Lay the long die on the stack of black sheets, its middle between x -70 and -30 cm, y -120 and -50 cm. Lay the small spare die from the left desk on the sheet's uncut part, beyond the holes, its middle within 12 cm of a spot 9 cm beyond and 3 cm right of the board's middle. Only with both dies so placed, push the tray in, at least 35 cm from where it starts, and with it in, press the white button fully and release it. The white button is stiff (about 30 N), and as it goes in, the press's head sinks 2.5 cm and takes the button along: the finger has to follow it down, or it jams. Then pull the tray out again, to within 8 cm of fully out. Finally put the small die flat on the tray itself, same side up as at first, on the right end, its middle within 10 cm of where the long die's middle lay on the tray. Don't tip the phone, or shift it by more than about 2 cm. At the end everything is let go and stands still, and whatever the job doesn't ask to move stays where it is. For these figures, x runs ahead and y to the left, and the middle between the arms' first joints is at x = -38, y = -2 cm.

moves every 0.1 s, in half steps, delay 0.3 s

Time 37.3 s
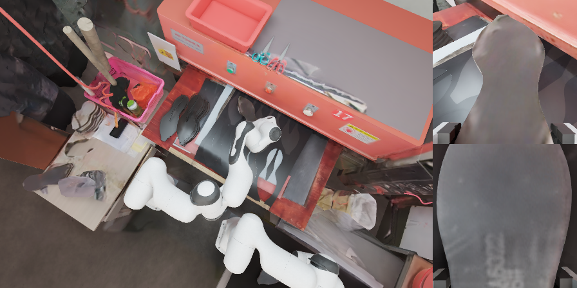C577 R621885131500600499536499407077e606734160 L562806353479584550594503535079e498730241

R494416510 L552542514506492510490
R495400515 L537540516508492509490
R492388518 L521536513508494509490
R489380520 L507530512508492509490
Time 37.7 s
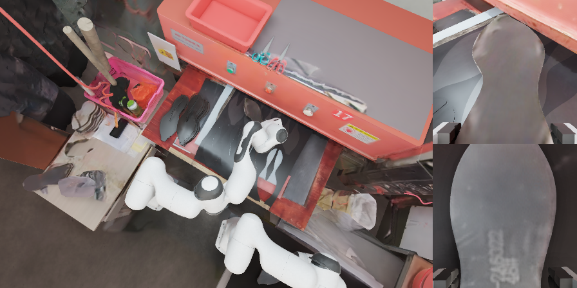C577 R622879130501600499536498407077e606728163 L571812352479584549594504534079e500736246

R486404520 L501514509507492508490
R482404522 L497506506507492508490
R481402523505502504500 L495502507506492506490
R480394521505502504500 L492504507504492507490e502504511
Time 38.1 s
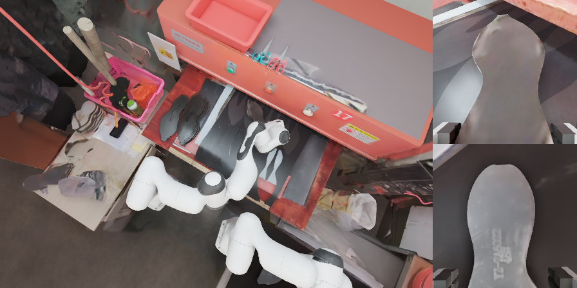C577 R623868131501600498535498406077e604718169 L575819353478584550594504534079e502742250

R481412520 L492504507504494507490
R483408523 L492504507504494507490
R481404523 L492502507503494505490
R480394521 L492502507503492505490
